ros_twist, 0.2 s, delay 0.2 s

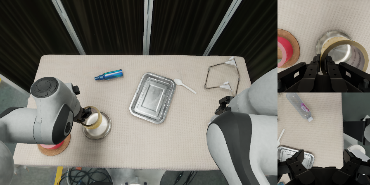R 326 -254 308, -1 0 -100, -100 3 1, 85. L 365 259 128, -1 2 -100, 35 -94 -2, 10. Camera 191 -6 873, 39 3 -92, 6 -100 0

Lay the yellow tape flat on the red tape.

right_twist: {linear: {x: 0.000, y: 0.000, z: 0.000}, angular: {x: 0.00, y: 0.00, z: 0.00}}
right_gripper: {position: 0.085}
left_twist: {linear: {x: 0.002, y: 0.001, z: 0.002}, angular: {x: 0.00, y: 0.00, z: 0.00}}
left_gripper: {position: 0.000}
